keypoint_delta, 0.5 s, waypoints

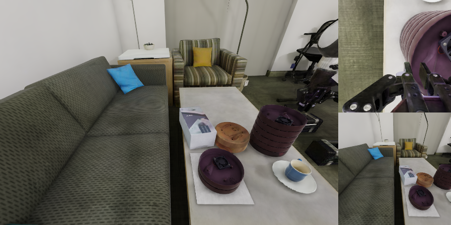R 570 327 492, -7 100 0, -100 -7 1, 18. Camera 547, -2 55 83, 100 3 0

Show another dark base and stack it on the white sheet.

R500534501505500500496500500
